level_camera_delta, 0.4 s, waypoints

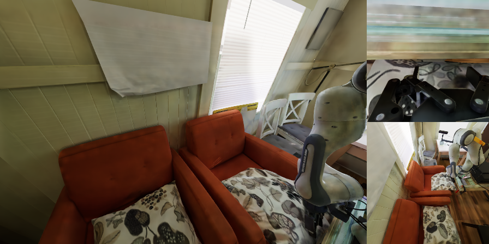R 637 688 196, 16 86 -48, -88 -9 -47, 87. Camera 548, 2 52 86, 100 -3 0

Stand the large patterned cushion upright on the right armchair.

R498500500500499500501
